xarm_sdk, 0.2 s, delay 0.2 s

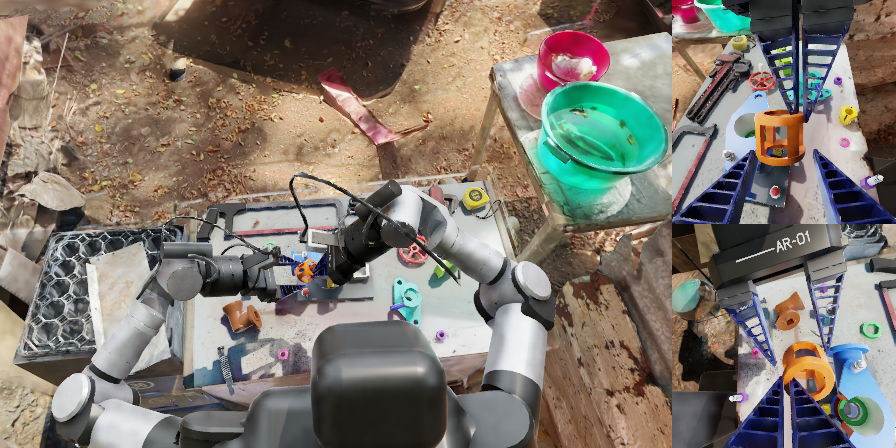R 359 61 260, -11 70 -71, 99 -1 -17, 8. L 368 97 237, 15 -85 -50, -99 -17 -1, 56. Camera 18 17 1204, 44 -1 -90, -6 -100 -2
right.set_servo_cartesian([358.5, 61.1, 260.1, -166.8, -43.2, 80.3])
right.set_gripper_position(63)
left.set_servo_cartesian([368.2, 96.7, 236.8, -178.8, -59.9, -81.2])
left.set_gripper_position(460)

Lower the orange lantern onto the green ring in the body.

right.set_servo_cartesian([364.1, 58.5, 256.7, -168.5, -38.9, 81.9])
right.set_gripper_position(0)
left.set_servo_cartesian([363.7, 147.0, 261.3, -179.8, -59.7, -79.5])
left.set_gripper_position(467)
